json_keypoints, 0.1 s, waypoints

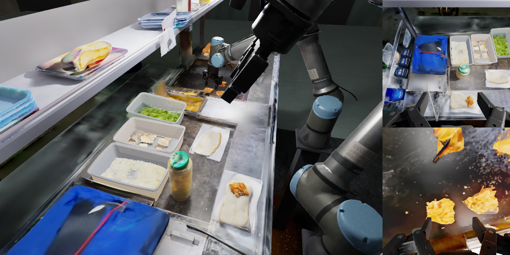R 625 -625 26, 5 -3 -100, -94 35 -6, 76. L 375 332 526, 49 -1 -87, 0 -100 2, 88. Camera 321 747 740, 25 -76 -60, -95 -31 0
{"right": {"points": [618.3, -621.6, 145.5, 669.7, -641.6, 28.5, 579.6, -608.2, 22.8]}, "left": {"points": [317.2, 334.0, 630.7, 375.6, 278.5, 526.8, 375.1, 386.1, 524.8]}}

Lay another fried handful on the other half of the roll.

{"right": {"points": [628.5, -628.4, 136.3, 681.0, -648.2, 19.9, 590.8, -615.5, 13.3]}, "left": {"points": [317.3, 334.1, 630.6, 375.7, 278.6, 526.7, 375.2, 386.2, 524.7]}}
